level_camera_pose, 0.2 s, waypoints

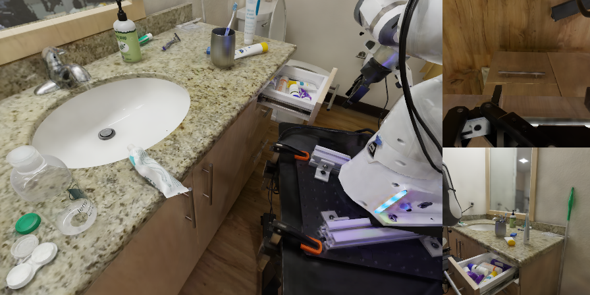R 480 442 691, -23 96 13, -50 0 -86, 88. Camera 355, 3 71 70, 100 -4 0
R620610423477596513450500414088

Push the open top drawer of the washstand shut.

R616615428477596514450500413088
